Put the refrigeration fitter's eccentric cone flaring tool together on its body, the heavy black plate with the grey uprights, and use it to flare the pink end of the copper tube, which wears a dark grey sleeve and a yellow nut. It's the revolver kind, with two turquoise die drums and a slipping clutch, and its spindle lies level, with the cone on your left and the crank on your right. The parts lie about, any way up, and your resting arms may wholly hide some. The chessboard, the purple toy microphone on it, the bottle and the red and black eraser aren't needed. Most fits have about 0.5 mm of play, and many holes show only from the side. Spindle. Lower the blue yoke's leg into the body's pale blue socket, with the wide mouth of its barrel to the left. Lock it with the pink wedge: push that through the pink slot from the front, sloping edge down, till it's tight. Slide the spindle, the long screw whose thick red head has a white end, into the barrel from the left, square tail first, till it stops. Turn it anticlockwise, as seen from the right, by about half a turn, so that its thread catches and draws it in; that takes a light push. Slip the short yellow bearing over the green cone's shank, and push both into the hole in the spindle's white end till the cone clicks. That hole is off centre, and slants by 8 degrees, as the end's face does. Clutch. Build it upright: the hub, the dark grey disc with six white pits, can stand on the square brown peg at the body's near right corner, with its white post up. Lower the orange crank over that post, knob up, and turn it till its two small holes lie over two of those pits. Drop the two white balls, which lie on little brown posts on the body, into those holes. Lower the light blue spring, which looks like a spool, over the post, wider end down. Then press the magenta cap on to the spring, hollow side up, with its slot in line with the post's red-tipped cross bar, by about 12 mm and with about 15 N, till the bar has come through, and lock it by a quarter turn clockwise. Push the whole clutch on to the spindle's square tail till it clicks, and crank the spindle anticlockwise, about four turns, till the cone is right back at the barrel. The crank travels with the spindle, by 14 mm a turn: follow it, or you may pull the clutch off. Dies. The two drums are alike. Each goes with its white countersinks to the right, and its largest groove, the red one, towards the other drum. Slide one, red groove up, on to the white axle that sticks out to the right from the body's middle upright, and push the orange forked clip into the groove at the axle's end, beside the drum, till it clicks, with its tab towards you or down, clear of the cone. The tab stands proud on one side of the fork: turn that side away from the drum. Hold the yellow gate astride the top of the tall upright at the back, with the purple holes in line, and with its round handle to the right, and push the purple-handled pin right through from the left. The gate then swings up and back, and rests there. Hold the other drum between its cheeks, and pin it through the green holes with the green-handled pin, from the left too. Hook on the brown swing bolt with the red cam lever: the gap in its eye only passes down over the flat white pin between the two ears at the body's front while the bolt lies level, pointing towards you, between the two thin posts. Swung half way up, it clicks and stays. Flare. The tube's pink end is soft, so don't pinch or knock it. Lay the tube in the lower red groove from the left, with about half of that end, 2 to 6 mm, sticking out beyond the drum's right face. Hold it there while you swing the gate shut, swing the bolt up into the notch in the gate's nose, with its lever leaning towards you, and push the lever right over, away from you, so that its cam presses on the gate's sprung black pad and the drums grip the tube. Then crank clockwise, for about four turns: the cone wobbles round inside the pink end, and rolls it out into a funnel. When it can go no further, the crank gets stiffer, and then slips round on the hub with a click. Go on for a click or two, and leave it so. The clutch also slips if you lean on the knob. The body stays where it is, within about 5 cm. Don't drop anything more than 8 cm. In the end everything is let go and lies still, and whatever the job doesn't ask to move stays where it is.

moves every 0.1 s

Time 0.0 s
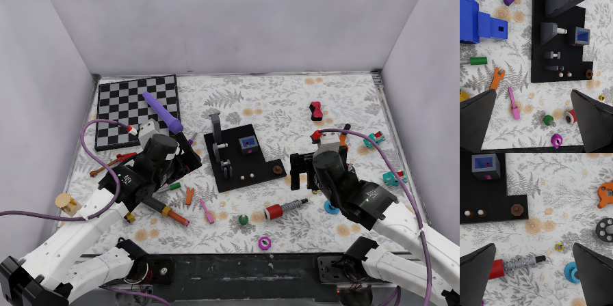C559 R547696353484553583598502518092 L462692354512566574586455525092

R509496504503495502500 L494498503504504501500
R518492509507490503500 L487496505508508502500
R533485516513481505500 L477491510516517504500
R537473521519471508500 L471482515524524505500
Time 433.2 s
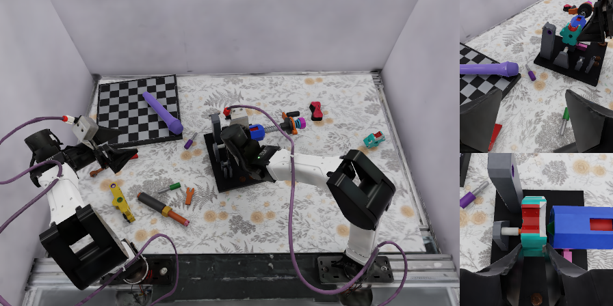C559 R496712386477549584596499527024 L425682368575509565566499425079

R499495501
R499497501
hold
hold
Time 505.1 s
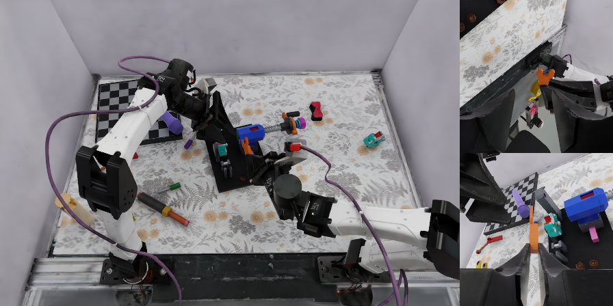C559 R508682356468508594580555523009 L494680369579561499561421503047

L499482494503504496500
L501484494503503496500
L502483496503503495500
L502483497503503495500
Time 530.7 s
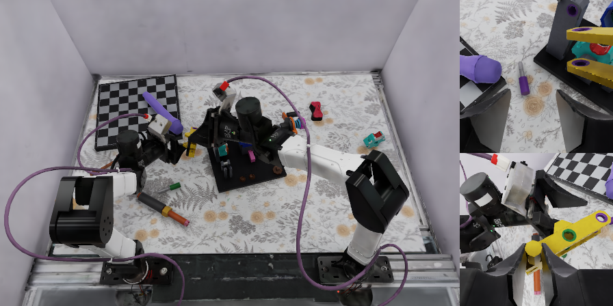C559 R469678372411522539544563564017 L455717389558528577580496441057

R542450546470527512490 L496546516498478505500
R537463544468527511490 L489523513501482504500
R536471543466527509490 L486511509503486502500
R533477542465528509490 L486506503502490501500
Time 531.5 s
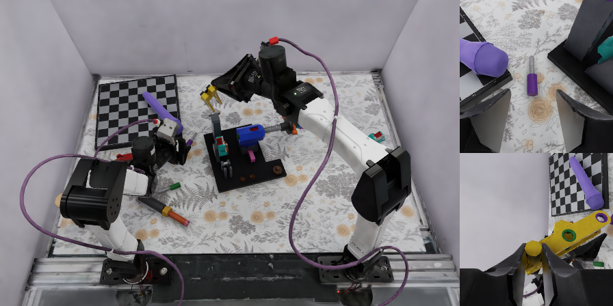C559 R486658398432534565543590497017 L454724393544529585589499454057

R518517539461530507490 L495509497498497501500
R515517537462530507490 L497503500
R513518535463530507490
R508522527466527506490
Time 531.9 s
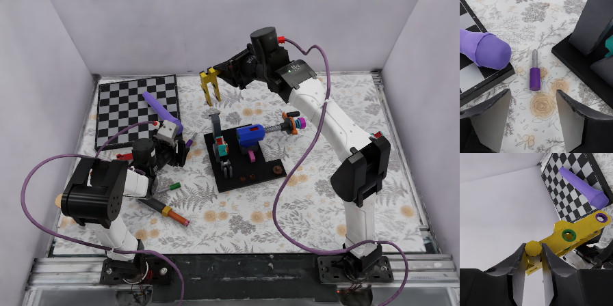C559 R487658410444548567529587461017 L453726393542530585590500456057

R505527520468524504490
R505529510474518502490
R505527504480514500490
R507524497485510498490
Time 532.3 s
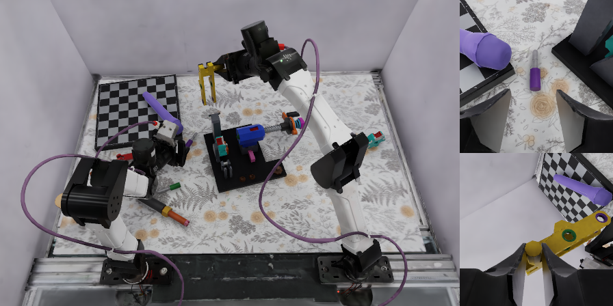C559 R486662416451558565518580442017 L453726393542530586590500456057

R506514497490507498490
R505508499494505499490
R505507500496504498490
R504509499496503498490
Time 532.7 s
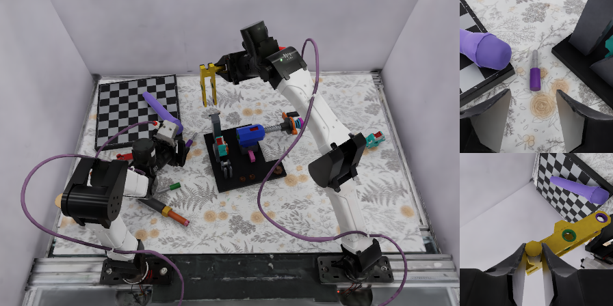C559 R487663415453562563516576437017 L453726393542530586590500456057

R504509499496503498490
R503507500497502498490
R502505501
R501502501
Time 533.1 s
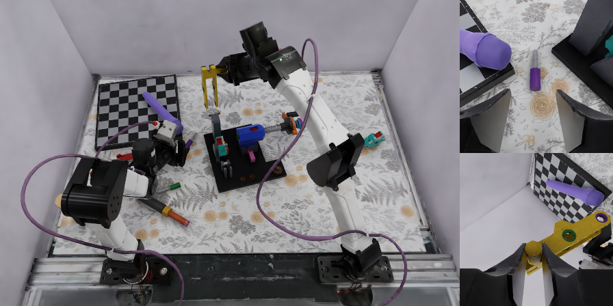C559 R488665415456565563516574435017 L453726393542530586590500456057

hold
hold
R499498500
R499497500
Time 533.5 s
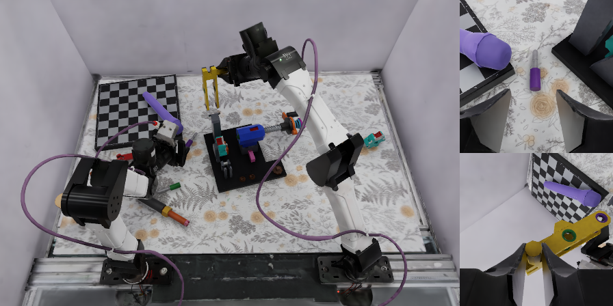C559 R488666415457565562516573434017 L453726393542530585590499456057

R499498500
R499498501
R499498501
R499498501
R499498500
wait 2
L503508505499500501487
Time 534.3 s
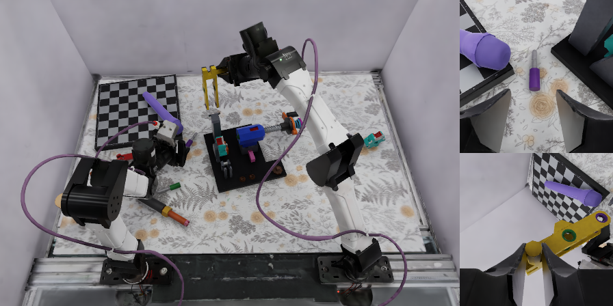C559 R488666415457565562516574434017 L453726393543530585590499456057

L505514509498499501487
L505514510499499501490
L505510515501499501500
L504500520504498501500
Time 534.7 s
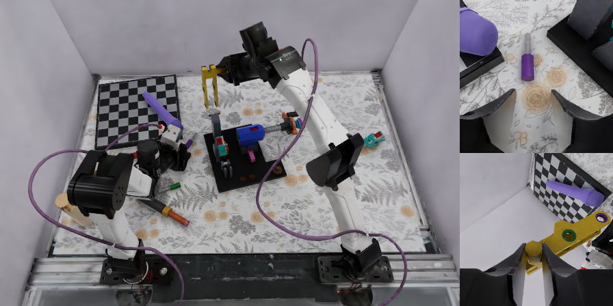C559 R488665415456564563516574435017 L455733391544537582589497454044

L503496524505497501500
L503496522505497501500
R501498499 L501494517505497500500
R501497499 L500495516505496500500
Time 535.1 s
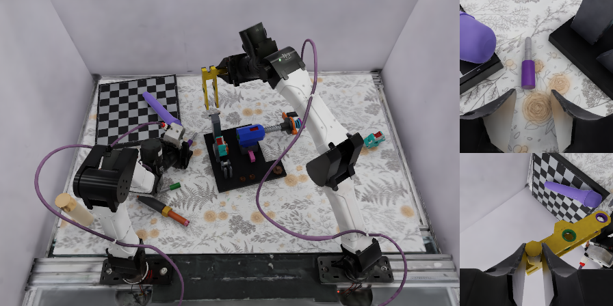C559 R488666416457565562516574434017 L456736394543537582589497454044

R501497499 L501495516504496500500
R501497499 L501497517504496501500
R501497499 L502497518504497500500
R501497499 L501496517504497500500
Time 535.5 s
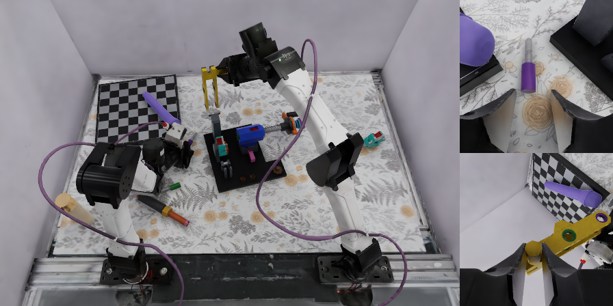C559 R488666416457565562516574434017 L456737396543537582589498455044

R500497499 L500495514504497500500
R501497499 L499495511503497500500
R501497499 L499495510502497500500
R500497499 L499495510502497500500
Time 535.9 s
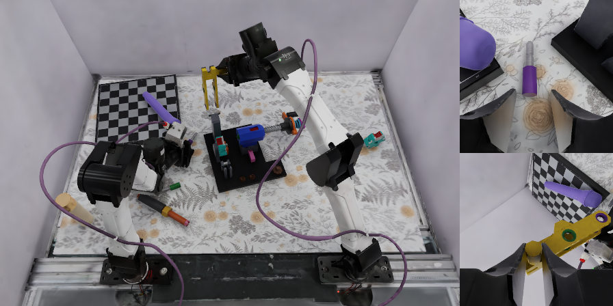C559 R488666416457565562516574434017 L456737397543536583589498455044

R500497499 L499495510502497500500
R501498499 L500496509502497500500
R501498499 L500497505
L500499503
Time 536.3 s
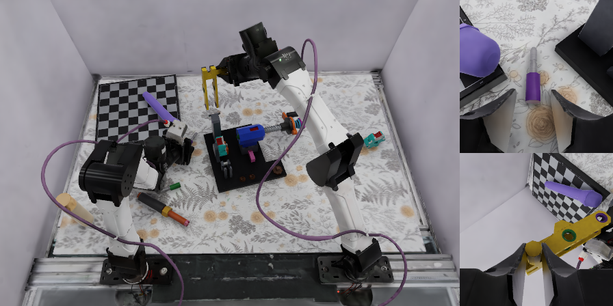C559 R488666415457565562516574434017 L456736399541535584590500457044

L500498502
L500498501
L500498501
hold
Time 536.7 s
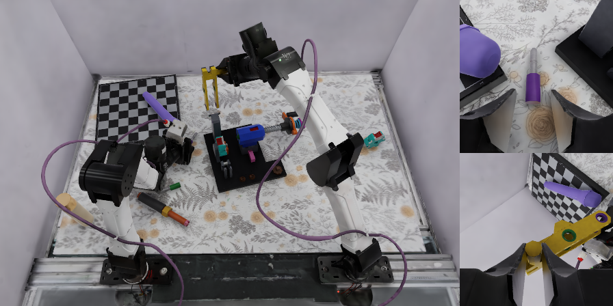C559 R488667415457565562516573434017 L457736399540535585590499457044

R500498500
R499497500
R499497500
R499498500
R500497501
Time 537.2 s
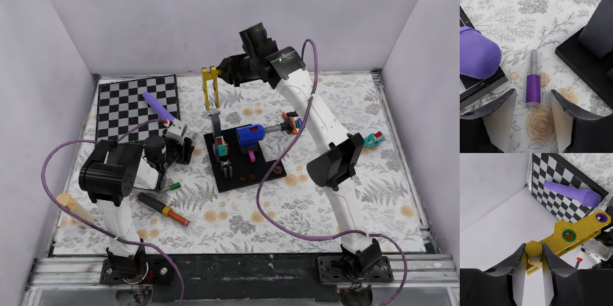C559 R488666415457566562516573434017 L457736399540534585590499457044

R500498501 L499500500500500500463
R500498501 L499500500500500500463
R499499500 L499500500500500500476
L500500500500500500492
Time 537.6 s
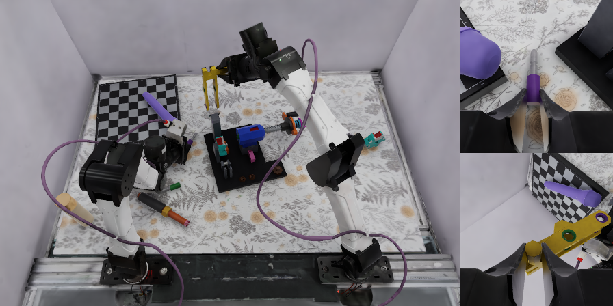C559 R488666415457565562516573434017 L457736399540534585590499457016

L500500500500500500492
L500500499500500500492
L500492499
L500484499
L500472499
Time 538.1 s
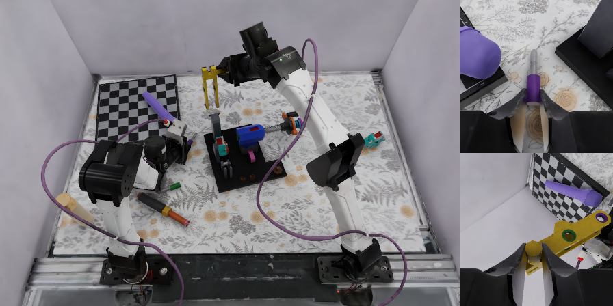C559 R488666415457565562516574434017 L456735399540535584590499457016

L500460499
L500454500
L500457500
L499476497
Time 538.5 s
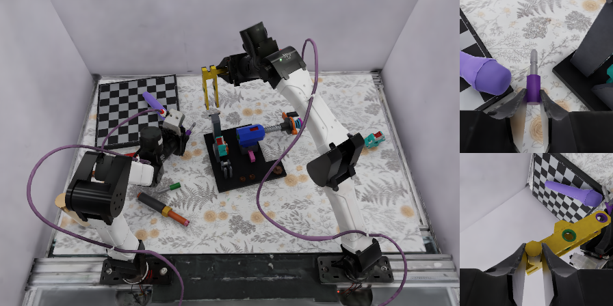C559 R488666415457565562516574434017 L457723400541531586590500457016

L499492495496500501490
L499501494495500501490
L499500496497500501490
L499496498
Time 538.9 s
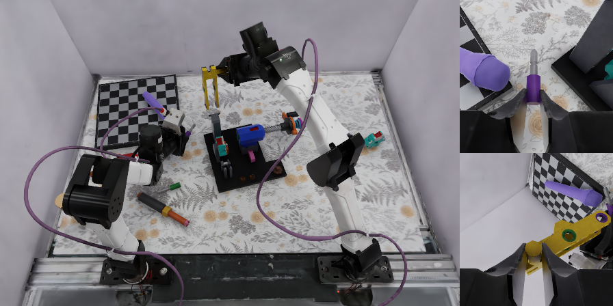C559 R488666415457565562516574434017 L457723399540535584590499457016

L500493499
L500492500
L500491501
L500493501
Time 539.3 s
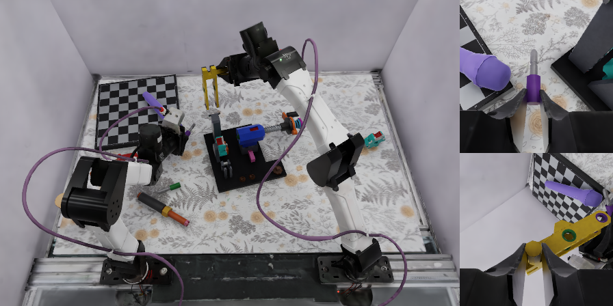C559 R488666415457565562516574434017 L456721399540535585590499457016

L500498501
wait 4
R500503500 L500500499503503503490
R500505500500501499490 L500499499507505505490
R501510499501502498490 L500495498514510511490
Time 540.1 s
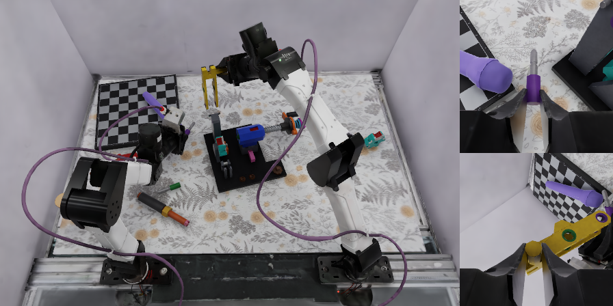C559 R488667416457565563516574434017 L456720400541533585590503456016

R502514496501502497490 L502493496520515515490
R503513494502503497490 L505495492524519518490
R501507495504503498490 L505496490526521521490
R500505496505503498490 L506496491528523522490
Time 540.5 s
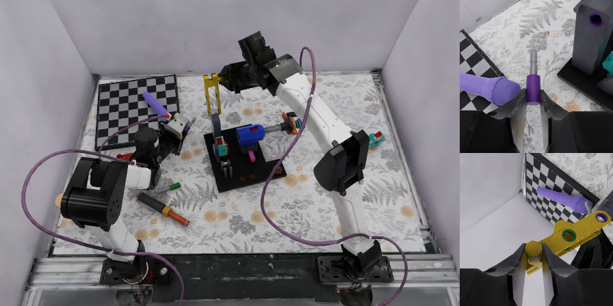C559 R489673415460567562517572433017 L457716400547523585582524448016

R500508496505504498490 L507496490529524523490
R501506497504503498490 L507496489529524523490
R501503498503503498490 L508496487529525524490
R501497499502502499490 L509496486529525524490
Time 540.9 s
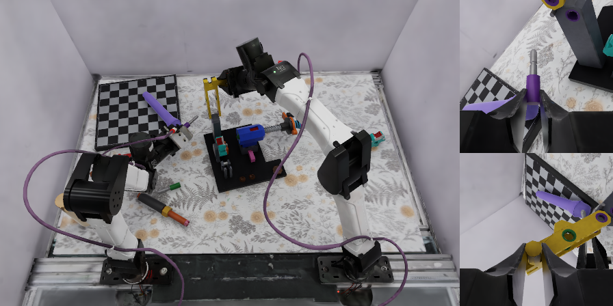C559 R489675414462566565517574435017 L457712400559512580563554445016

R502498499 L510497485529525524490
R502499497 L510500484529525524490
R502499497 L510502484528525524490
R501499497 L510502484527525523490
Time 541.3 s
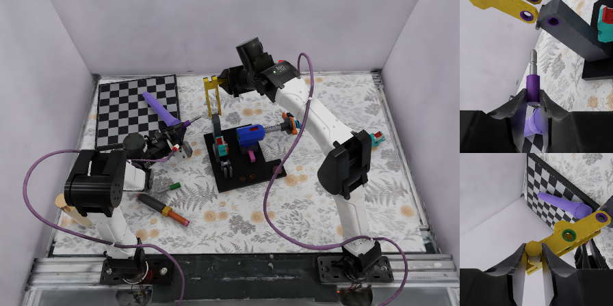C559 R489675414462565566517574435017 L458709398573505568537581454016

R501499497 L510500485527524522490
R501501497 L510499488523522519490
R501503499 L509502490518518515490
R501504500 L507509490509513510490
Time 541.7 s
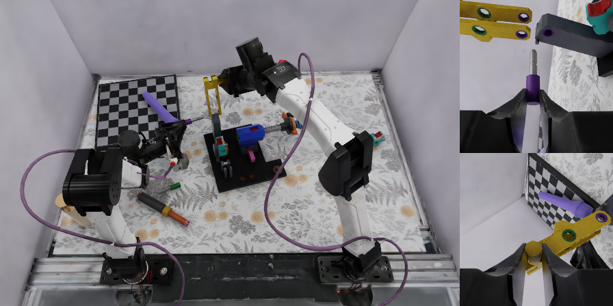C559 R489674413463565566517575436017 L460704397583504556513596474016

R500504500 L505513491502509506490
R500504500 L504515492498506503490
R500504500 L502514494496504501490
R500504500 L501513495496503500490
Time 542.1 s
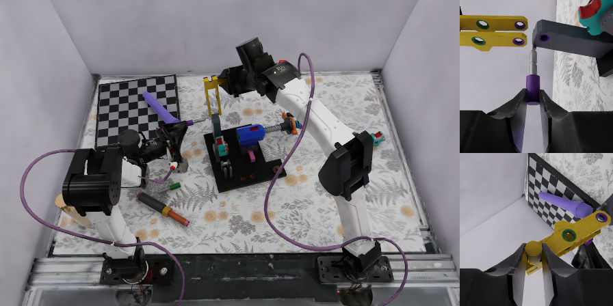C559 R489674413463565566517575436017 L461705395586505551507598479016

R500503500 L501513495495503500490
R500503500 L501512496495503500490
R500502500 L500511497496502500490
R500502500 L500509498497501500490
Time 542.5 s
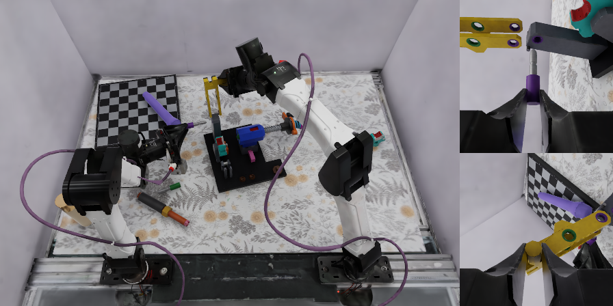C559 R489674413463565566517575436017 L461706394587506549506597476016

R500502500 L500505499
R500502500
R500502500
R500502500
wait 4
R500506499
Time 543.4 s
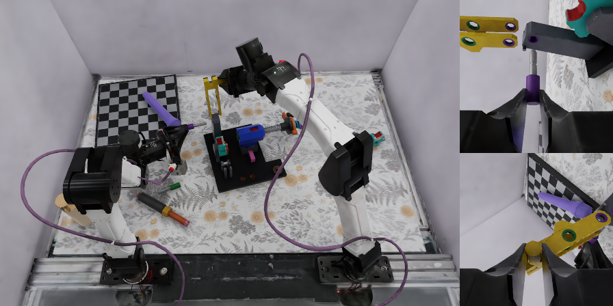C559 R489674413463565566517575436017 L461708394587507549506597475016

R501509499
R501511498
R500503499
R500495499503500502490
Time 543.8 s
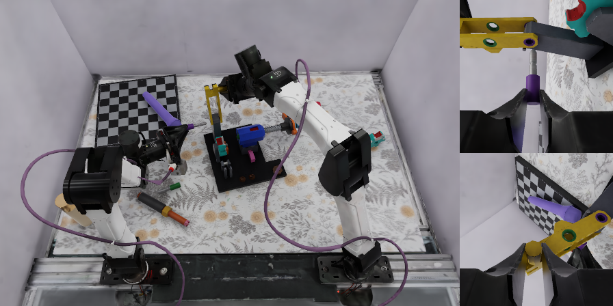C559 R489682413465569563518571432017 L461708394587507549506597475016

R501488499505500503490
R501488499505500503490
R501489499505500503490
R500490500505500502490
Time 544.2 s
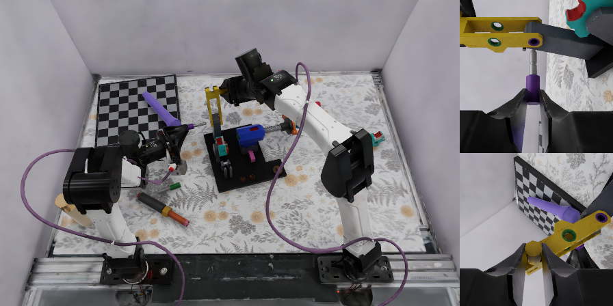C559 R490683412464569563517572432017 L461708394587507549506597475016

R500493499505500502490
R500494499505500502490
R500493499505500502490
R500488501505500502490
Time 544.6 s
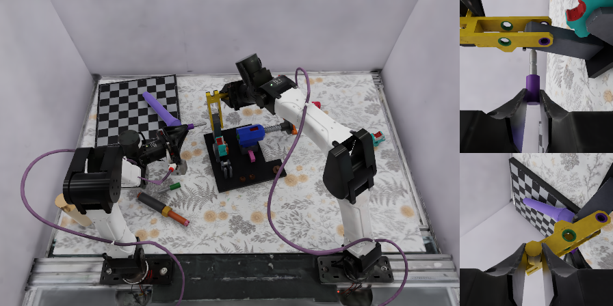C559 R490687411464569563517571432017 L461708394587507549506597475016

R499484502505500502490
R499483502505500502490
R499483502505500502490
R500483502505500502490
R500483502505500502490
R499484501505500502490
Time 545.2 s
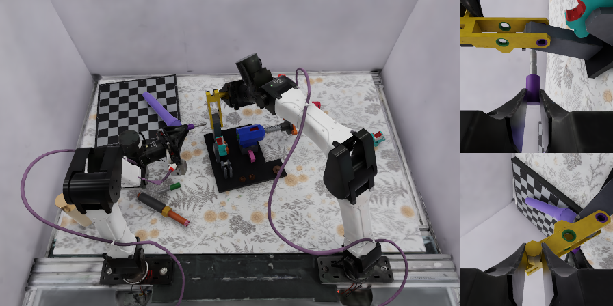C559 R490685411464568564516572433017 L461708394587507549506597475016

R500487501504499501490
R500493501
hold
R499504500
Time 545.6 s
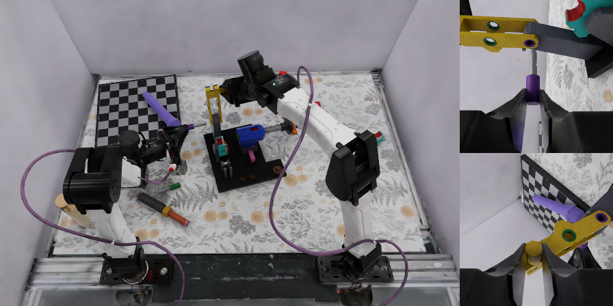C559 R490682412463565567515575436017 L461708394587507549506597475017

R499505500
R499505500
R499504500
R499504500
R499504500
R499504500
R500504500
R500504500
R500505500 L503500500
R500505500 L506500501
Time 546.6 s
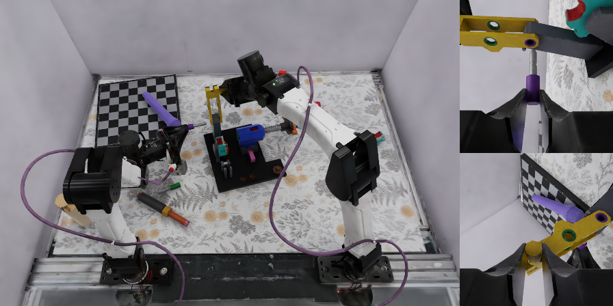C559 R490682412463565567516575436017 L461708394587507549506597475017

R500505500 L506500501
R500506500 L506500501499500500490
R500506500 L508500501
R500506500 L508500501498500499490
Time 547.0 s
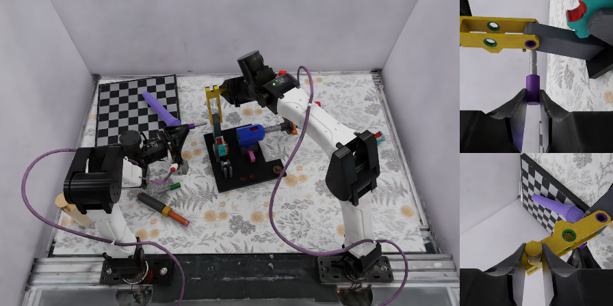C559 R490682412463565566516575436017 L462708395587507550506597475017

R500506500 L509500502
R500506500 L506500502
R500504500 L504500502
R500503500 L503500502
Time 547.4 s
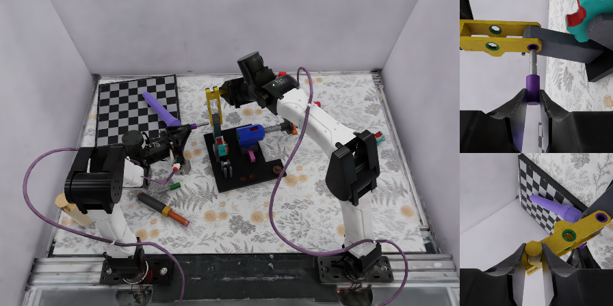C559 R490683411463565566517575436017 L463708395586507550506597475017

L503499502
L503499501
L503499501
L503499501
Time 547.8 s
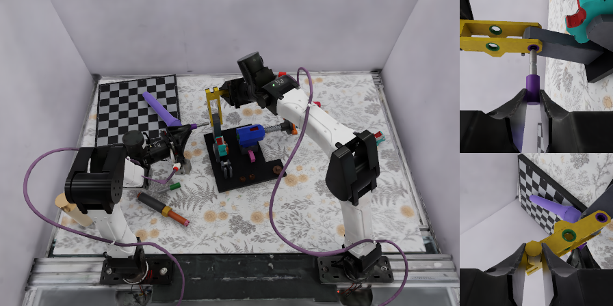C559 R490683411463565566517575436017 L464708394586507550507596474017

L501499502
L501499502
L500499502
L500499502
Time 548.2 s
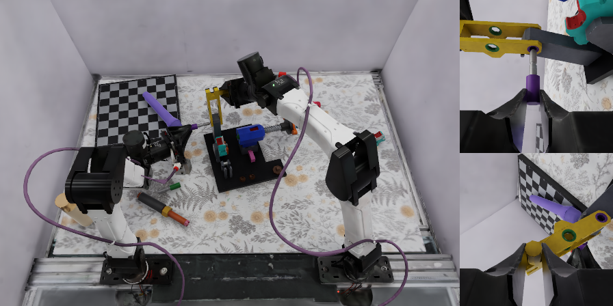C559 R490683411463565566517575436017 L464708394587507550507596473017

L500499502
L500499502
L501499502
L503499502
L505500502
L507501502
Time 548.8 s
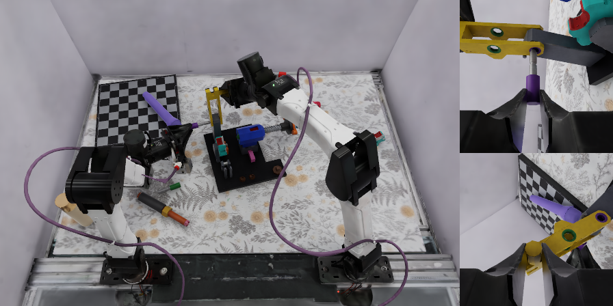C559 R490683411463565566517575436017 L464708395587507550507596474017

L508501503
L509501503
L511501503
L512500503
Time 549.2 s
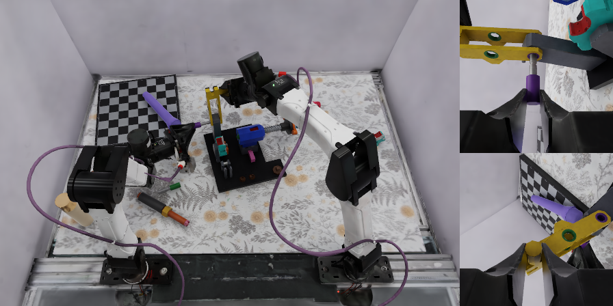C559 R490683412463565566516575436017 L467708396586507550507596473017

L512500501500502500490
L512499500501503500490
L514499498501505500490
L515499497501506500490
L516498497501506500490
L517498497501506500490
L516498498501505500490
L516499499501505500490
L516499501501504500490
